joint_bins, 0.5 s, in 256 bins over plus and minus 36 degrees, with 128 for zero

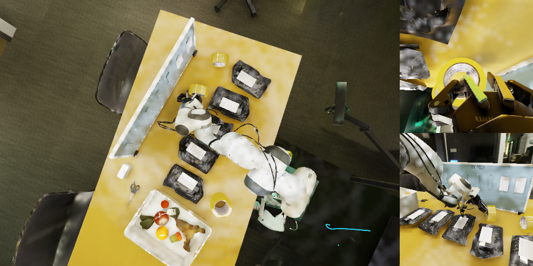R joints 2 33 -14 -96 -54 139 101, 722 -233 51, 23 -67 -71, 94 33 -1, 46. Camera 529 31 1432, 3 -6 -100, -89 -46 0

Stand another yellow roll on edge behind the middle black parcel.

135 114 130 119 129 118 128 138
